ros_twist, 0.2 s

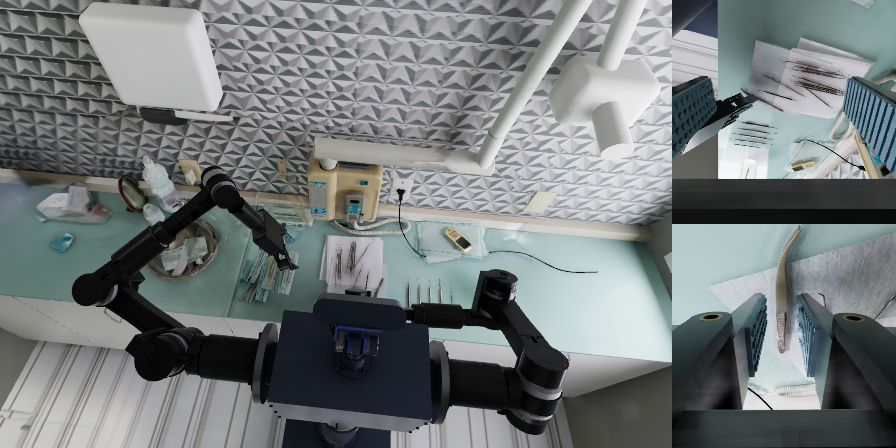R 339 -76 34, 54 -20 -82, 33 94 -1, 20. L 357 195 294, 12 -36 -93, 96 28 1, 83. Camera -196 30 1298, 56 4 -83, 10 -100 2

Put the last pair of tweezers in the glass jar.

right_twist: {linear: {x: 0.005, y: -0.006, z: -0.010}, angular: {x: 0.00, y: 0.00, z: 0.00}}
right_gripper: {position: 0.022}
left_twist: {linear: {x: 0.000, y: 0.000, z: 0.000}, angular: {x: 0.00, y: 0.00, z: 0.00}}
left_gripper: {position: 0.084}
